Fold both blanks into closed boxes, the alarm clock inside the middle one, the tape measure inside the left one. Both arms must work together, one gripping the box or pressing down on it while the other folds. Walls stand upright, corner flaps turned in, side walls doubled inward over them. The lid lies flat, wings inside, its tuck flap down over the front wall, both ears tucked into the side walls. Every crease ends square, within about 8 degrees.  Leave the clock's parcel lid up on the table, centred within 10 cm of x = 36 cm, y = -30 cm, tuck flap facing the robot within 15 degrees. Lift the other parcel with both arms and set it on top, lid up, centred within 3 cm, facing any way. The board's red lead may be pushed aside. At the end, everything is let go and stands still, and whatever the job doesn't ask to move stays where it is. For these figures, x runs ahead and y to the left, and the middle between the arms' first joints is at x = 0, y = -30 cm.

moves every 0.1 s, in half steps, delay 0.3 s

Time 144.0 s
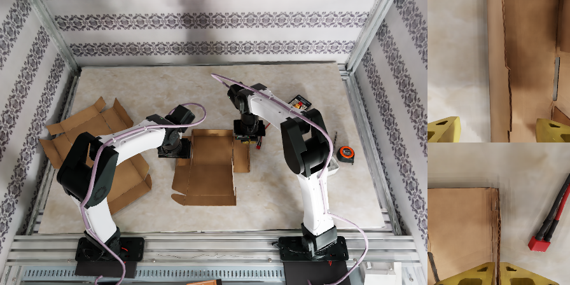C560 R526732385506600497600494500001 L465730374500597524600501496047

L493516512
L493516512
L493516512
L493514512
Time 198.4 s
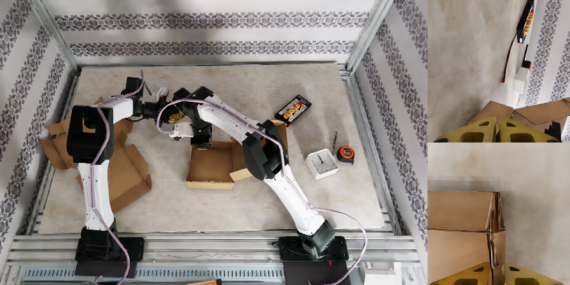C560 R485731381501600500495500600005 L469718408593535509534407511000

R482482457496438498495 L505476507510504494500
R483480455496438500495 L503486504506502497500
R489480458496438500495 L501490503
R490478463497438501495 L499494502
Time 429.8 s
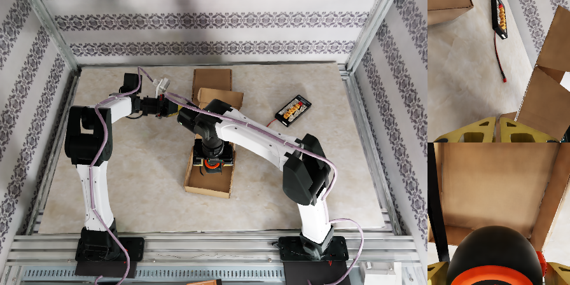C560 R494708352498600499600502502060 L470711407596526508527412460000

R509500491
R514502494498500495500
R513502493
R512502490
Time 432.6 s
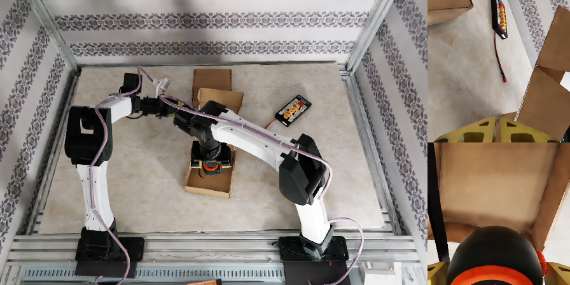C560 R494708351501600498600499502060 L470711407596526508527412460000

hold
R501530498 L500498500500498500504
R504560497
R500560500
R485560510
R474556518506500510500
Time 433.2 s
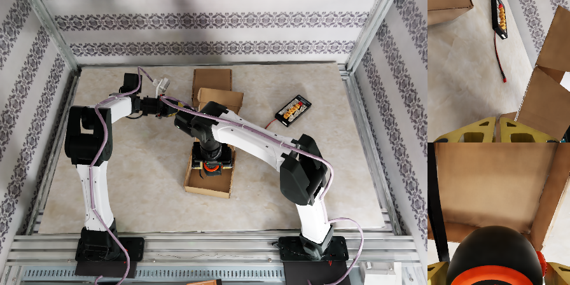C560 R496712349504600497600496502060 L470711407596526508527412460000

R473562517504500509500
R473562517503500506500
R471562516503500506500 L499496502
R473568513 L499494502
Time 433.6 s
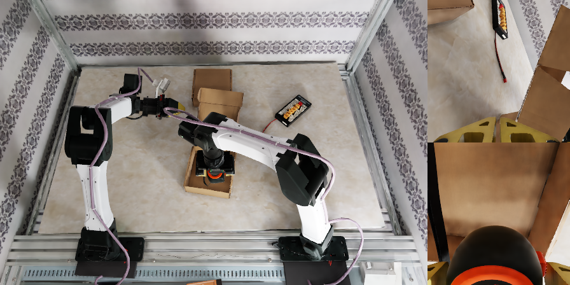C560 R497720348504600497600496502060 L470711407596526508527412461000

R477574508 L500494500
R478576507 L500494500
R478576507 L500496500
R478574507 L500494500
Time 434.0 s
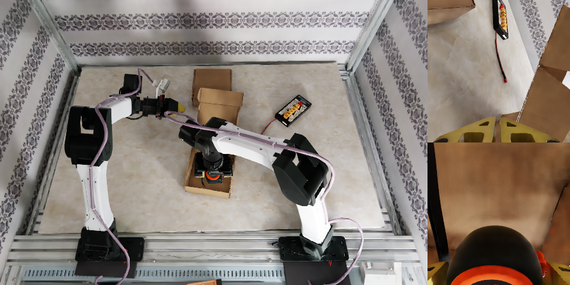C560 R495725350501600499600499502060 L470711407596526509527412461000

R480558503 L500496500
R483542502
R484532500
R486530501
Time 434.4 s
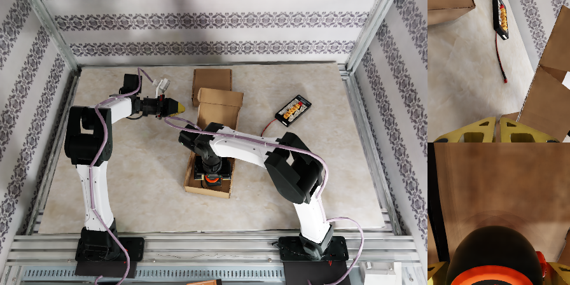C560 R494732351501600499600499501060 L470711407596526509527412461000

R487530500
R487530500
R487530500498500499514
R487530500498500499511
R488526501498500499507
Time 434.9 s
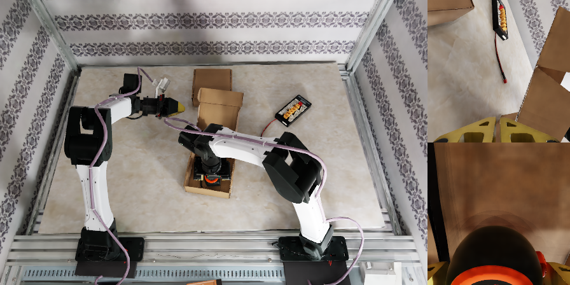C560 R494732351500600499600500501060 L470711407596526509527412460000

R491518500
R495508502
R495498502
R491466504503500504500
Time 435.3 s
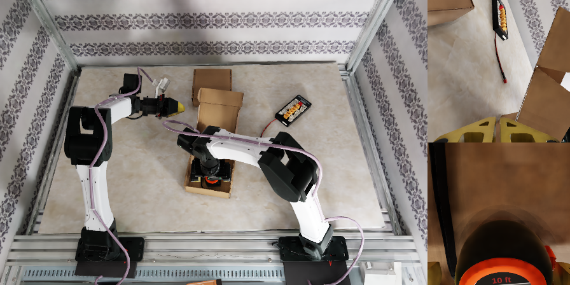C560 R493736351502600498600498501071 L470711407596526509527412460000

R488436505503500506500
R490434506
R502418496
R515404490
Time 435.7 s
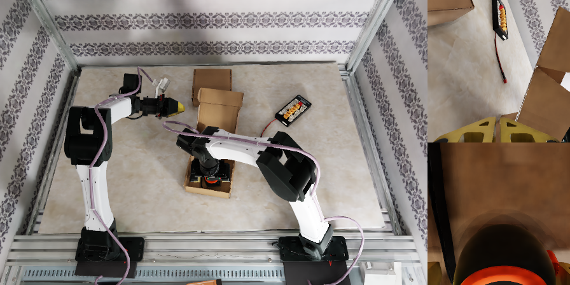C560 R492735351501600499600499501071 L470711407596526509527412460000

R518404487
R536420488517504498500
R558444485532510495500
R577462482543514491500
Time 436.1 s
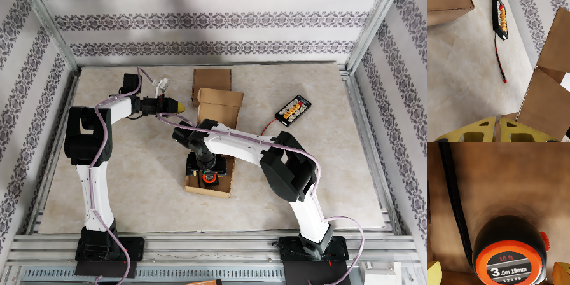C560 R489726353499600500600501501071 L470711407596526509527412460000

R574472492553518494500
R567472506560520498494
R564470512565520501494
R561468512567520502488
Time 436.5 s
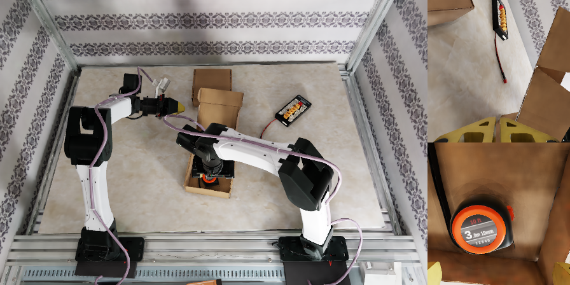C560 R497721349502599512600498498071 L470711407596526509527412460000

R562466511567522502488
R538472514546516504488
R516478513522510505488
R505502516511506506488
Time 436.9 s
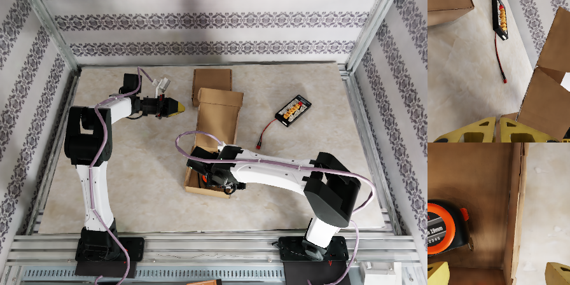C560 R507721346507593537600496491058 L470711407596526509527412460000

R507524513506504501488
R510540510505504498491
R514550508505504498500
R514552508505502498500
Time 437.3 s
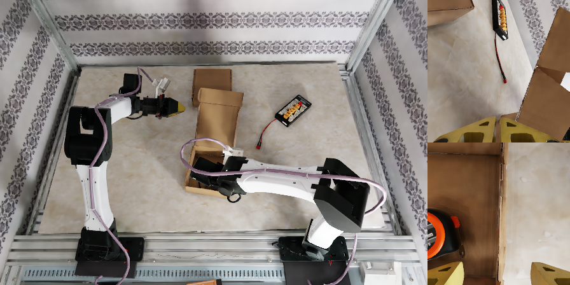C560 R508721346507588546599499488038 L470711407596526509527412460000

R510548510505502498500
R508530511506502501500
R506512510506502501500
R509500509505502498500 L511524497
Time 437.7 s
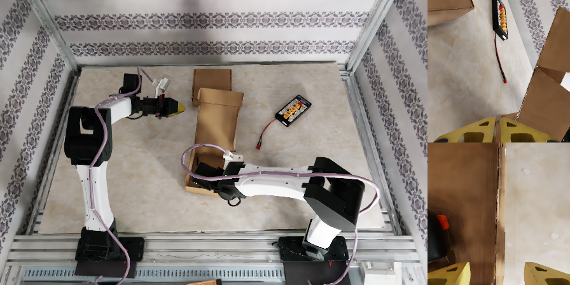C560 R509728345508589546599498487034 L470711407596526509527412460000

R511498508 L519544494497502501500
R511498508505502498500 L524558493
R511498508 L524554497
R513498509 L522562496
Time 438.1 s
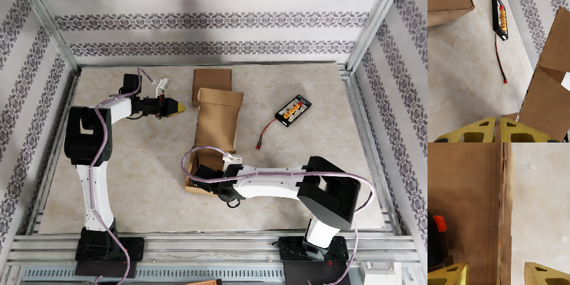C560 R509731346507589546599499487034 L470712407596526509527412460000

R514498508 L518568500495498502500
R512498504 L516570500493498501500
R509496505 L516566500493498501500
R504496505 L515558501495500502500
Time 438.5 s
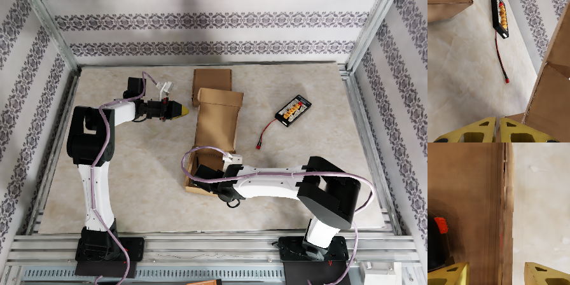C560 R509731346507588547599499487034 L473714406596525508527413458000

R503496504 L513554500
R501494503 L512552499
R500494500500500500494 L509546500495500502500
R500494500500500500494 L505540498494500503500
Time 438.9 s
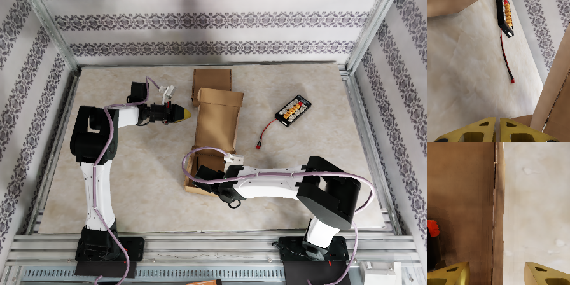C560 R510731346508587548599498487034 L475719406596525509526413459000

R497494501501500503488 L504536500494500503500
R495492502501500503488 L504534500
R496494500501500503488 L504534500495500502500
R497498501500500500490 L504534500495500502500
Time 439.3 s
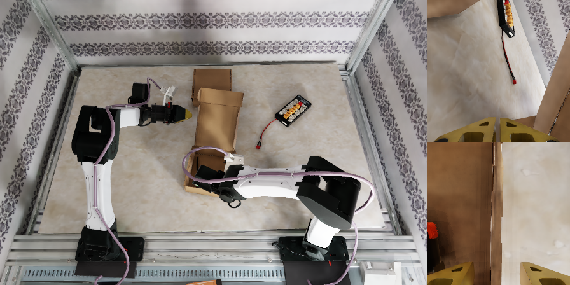C560 R510731347508587548599498486024 L476719407596525509526413458000

R497498501500500500492 L504534500495500502500
R497498501500500500494 L504534500495500502500
R498498499500500500495 L504534500
R498498499500500500495 L504530500
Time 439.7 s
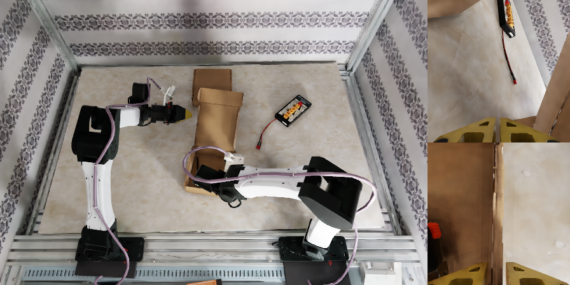C560 R510731347508587548599499486006 L476719407596525509526413458000

R498498499500500500495 L504520502
R498498499500500500504 L503506504
L501496503
L501496503
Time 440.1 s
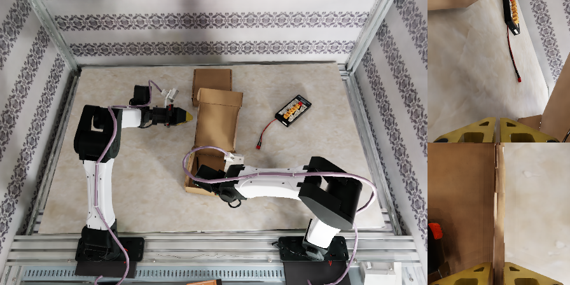C560 R510731347508587548599499486005 L476723406596526508527412461000

L501496503
L501496503
L501496503
L501496503
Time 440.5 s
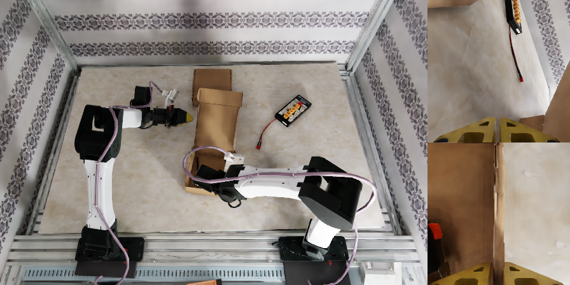C560 R510731347508587548599499486005 L476724406596526508527412461000

L501496503
L501496503
hold
hold
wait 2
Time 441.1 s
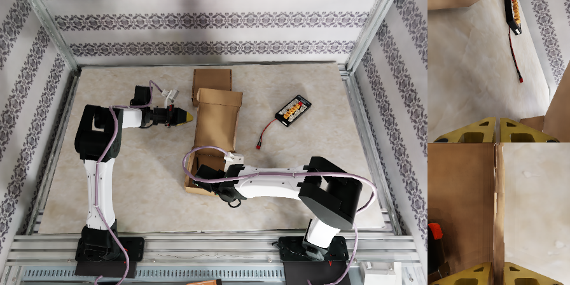C560 R510730347508587548599499486005 L476724407596526508527412460000

R499500502500500500490 L528504495500500500490
L558510488
L567512486
L574522481
L570532483495496502500
L543530491495492502500
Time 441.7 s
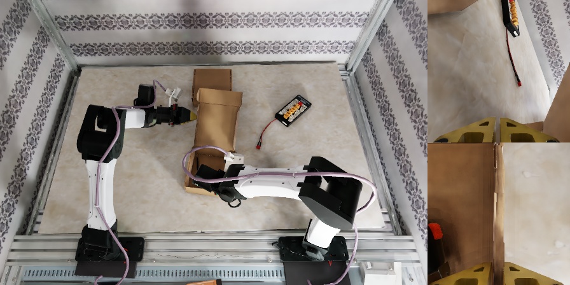C560 R510730347508587548599499486005 L484722406596525507526413458000

L514524496495492502500
L486516501497492501500
R500502500500500500525 L476486498495496502500
R500502500500500500525 L476458489492498502500
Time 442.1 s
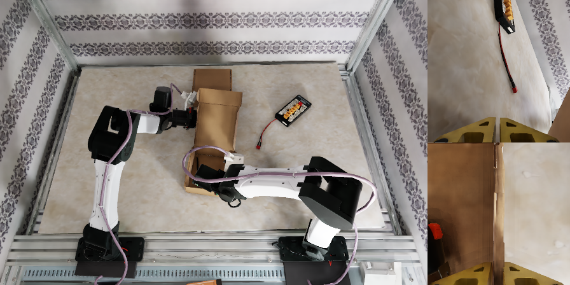C560 R510730347508587548599499486005 L494724404597526506526413458000

R500502500500500500518 L478430481490502502500
L482424483493502501500
R495462479499500502500 L482400470489506503500
R491422461500500504500 L481392456481510506500
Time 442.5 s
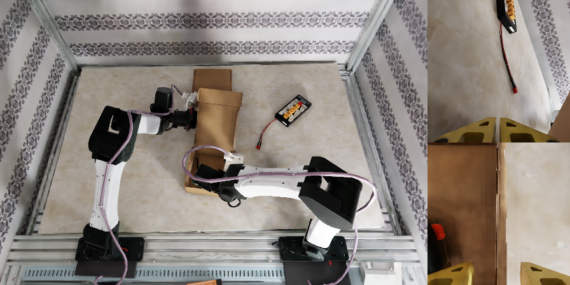C560 R509730347508587548599499486029 L493724403596527505527411463000

R483404439507500504540 L476390430475516509500
R482408423513500500540 L474392409472522510500
R489452415519504490521 L472418399474524511500
R496486418525508484500 L472442396474526511500
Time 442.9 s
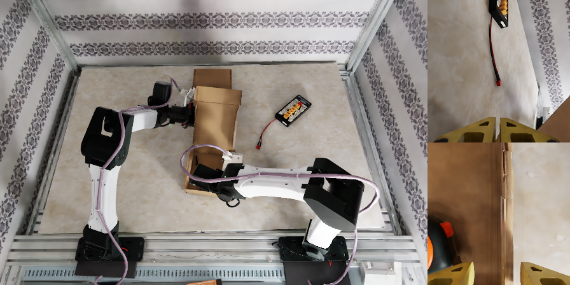C560 R505721344503586550599504487049 L493713400595532501530409470000

R494504426530512482500 L473458397476526512500
R501512451525514484500 L478462413481520506500
R499504454525514486500 L477466415484522509500
R497496451528512490500 L478472413486524513500
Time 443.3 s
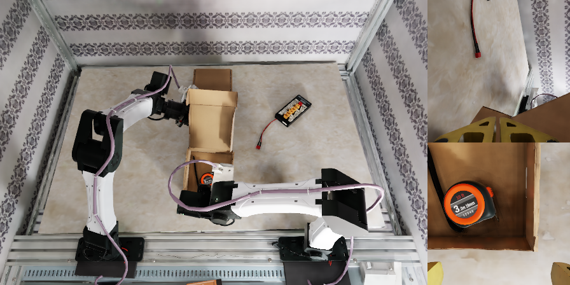C560 R499714330500581558599505491069 L490705391592538490534409476000

R488494437532510487500 L480472410489526517500
R500500450524508485500 L484482424490522515500
R522506485509508487500 L481498413489514528500
R540508515498510487500 L477508408493506539500
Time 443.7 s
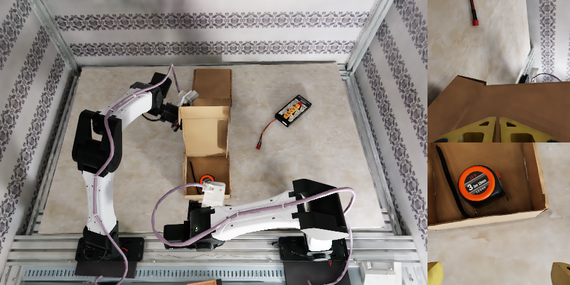C560 R493714320504574567599505489069 L488703383588542479538410478000

R541508522496508486500 L474518400500498550500
R539508516497506485500 L474522400505492555500
R534508505496502486500 L477534420513492552500
R533506502496500486500 L477548438516492547500
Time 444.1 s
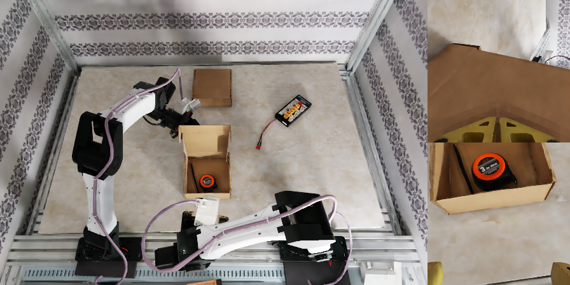C560 R491715316505571570599505487069 L487706371578556471551417478000

R533506502496500486500 L480552457513492539500
R533506502496500486500 L481546467511492531500
R527504501497500489500 L485536478508492520500
R520502501496500491500 L486532479508494511500
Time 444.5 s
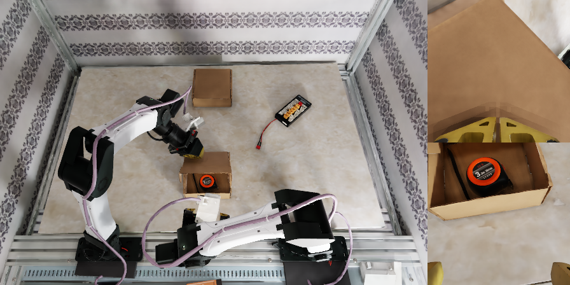C560 R491715317506571570599505486069 L487711359564572475567431473000

R515502501498500492500 L487534482504496505500
R509500500 L487538482
R495506522 L490536485
R481510540501502498500 L491534486
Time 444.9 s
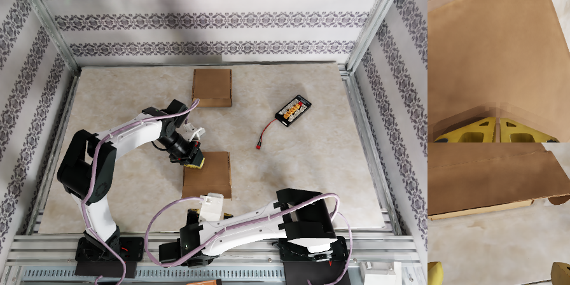C560 R495716317509572569599501486069 L486720355557579478575439473000

R473514551 L493530487499498502500
R467514537 L490524488
R456516527503496506500 L490520485
R451518524503496506500 L488518484495498504500
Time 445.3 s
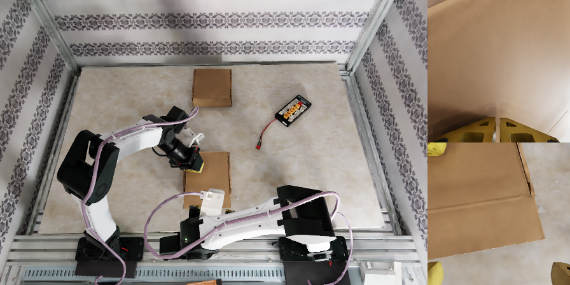C560 R496716322514572568599496483069 L486724355558579480574439472000

R450518525505496507500 L487518482494498506500
R452518526505498507500 L487516482493500505500
R454516523505496507500 L485516481493500505500
R454514523505496507500 L485516481493500505500
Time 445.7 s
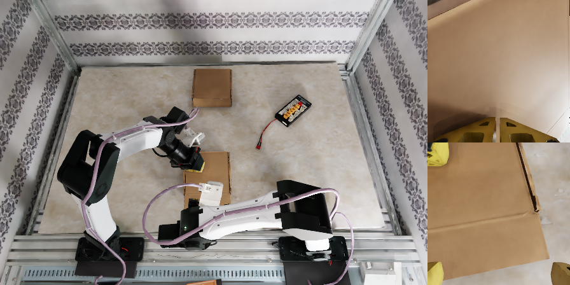C560 R495717325514573567599496484069 L486725356558579481574439472000

R457514520507498508500 L485514481493500505500
R461512513507498508500 L485514481494500506500
R465510506507498508500 L485514481494500506500
R465510502507498508500 L486512484494500506500
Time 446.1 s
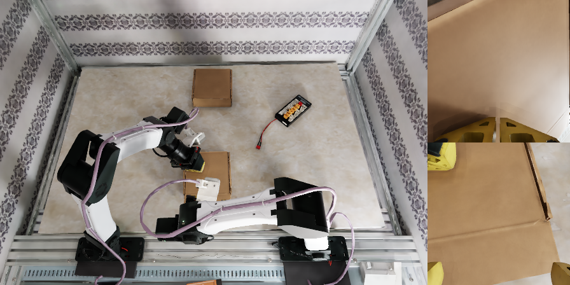C560 R493718328514573567599495484069 L487725356559579481574438472000

R466510500507496508500 L486512484494500506500
R466510500508496506500 L486512484494500506500
R465510502508498506500 L486512484494500506500
R467510503508498506500 L486512484494500506500
R467510503508498506500 L486512484494500506500
R469508504508498506500 L486512484494500506500
R471506503505498507500 L486512484494500506500
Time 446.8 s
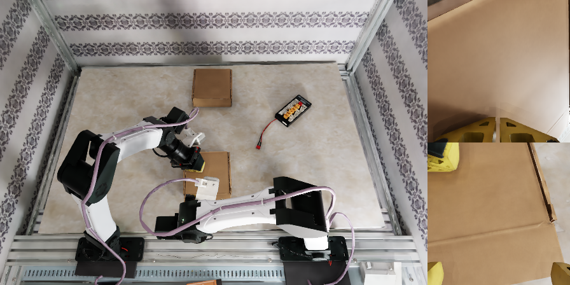C560 R492718328514573567599496485069 L487725356559579481573438472000

R479502500503498506500 L486512484494500506500
R487498500503498504500 L486512484494500506500
R494500499 L486512484494500506500
L484512483494500506500
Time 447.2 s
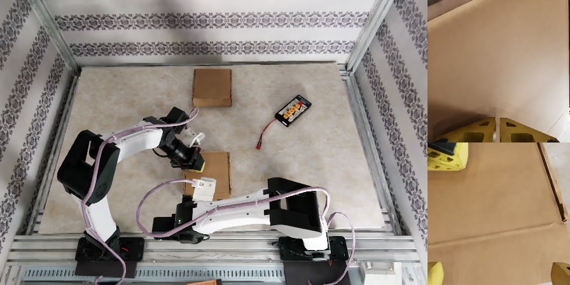C560 R490719329512572568599497485069 L487725356559579481573438472000

L486512484494500506500
L486512484494500506500
L484512483494500506500
R505520491500484500500 L485516481494500506500
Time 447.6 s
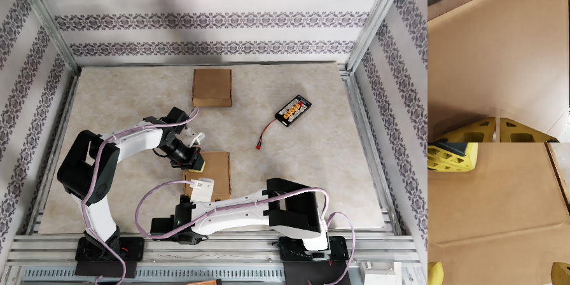C560 R488719329511572569599499486069 L487725356559579481573438472000

R507540483500466500500 L486520479494500506500
R513556480500460500500 L485524478494500506500
R506546485499462506500 L485528478494500506500
R488528501500480513500 L483528477494500508500
R484522512500494513500 L482528479493500510500
R485518519499500511500 L480528478493498512500
